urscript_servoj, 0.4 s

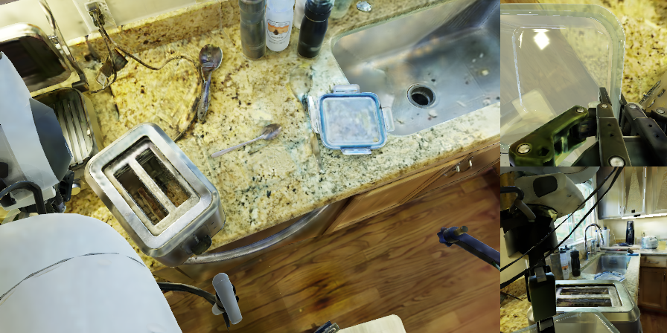R joints 27 6 -1 -110 16 108 143, 461 301 233, -25 18 -95, 80 -52 -31, 9. Camera 216 6 883, 37 -10 -92, -26 -97 0
servoj([0.4731, 0.1034, -0.0111, -1.9275, 0.2842, 1.8854, 2.4918])
rq_move(228)

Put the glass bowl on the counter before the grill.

servoj([0.4976, 0.2890, 0.0062, -1.7402, 0.2891, 1.8951, 2.5610])
rq_move(255)
